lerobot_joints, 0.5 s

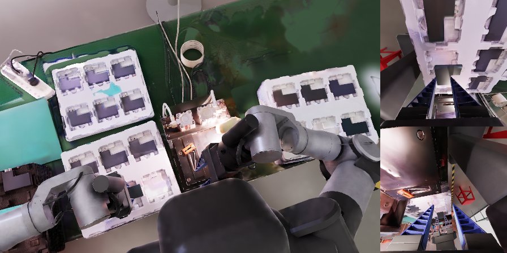R joints -30 -52 25 -139 -81 87 76, 200 -57 171, -11 47 -88, -99 5 16, 50. L joints -65 79 -65 -142 79 72 -84, 225 159 140, 1 -10 -99, 100 4 1, 37. Camera 129 -1 1085, 24 -8 -97, -31 -95 0
{"right_j1.pos": -30.2, "right_j2.pos": -51.5, "right_j3.pos": 24.6, "right_j4.pos": -139.3, "right_j5.pos": -80.9, "right_j6.pos": 87.4, "right_j7.pos": 76.0, "right_grip.pos": 48, "left_j1.pos": -64.7, "left_j2.pos": 78.9, "left_j3.pos": -65.4, "left_j4.pos": -142.4, "left_j5.pos": 78.8, "left_j6.pos": 72.2, "left_j7.pos": -84.1, "left_grip.pos": 36}

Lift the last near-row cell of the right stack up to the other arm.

{"right_j1.pos": -16.0, "right_j2.pos": -63.3, "right_j3.pos": 9.5, "right_j4.pos": -138.1, "right_j5.pos": -92.1, "right_j6.pos": 85.3, "right_j7.pos": 62.2, "right_grip.pos": 43, "left_j1.pos": -61.6, "left_j2.pos": 81.5, "left_j3.pos": -66.4, "left_j4.pos": -143.3, "left_j5.pos": 76.7, "left_j6.pos": 69.1, "left_j7.pos": -82.5, "left_grip.pos": 21}
